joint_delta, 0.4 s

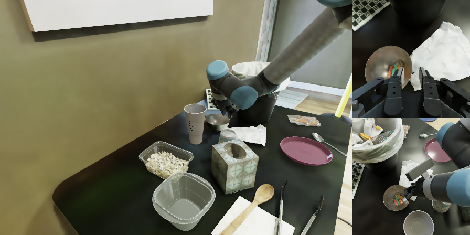R joints -194 -55 105 -157 -119 74, 633 -148 123, 11 -53 -84, -99 0 -13, 28. Camera 207 598 553, 63 -62 -47, -71 -70 -4

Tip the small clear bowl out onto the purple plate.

R487555494444505485500
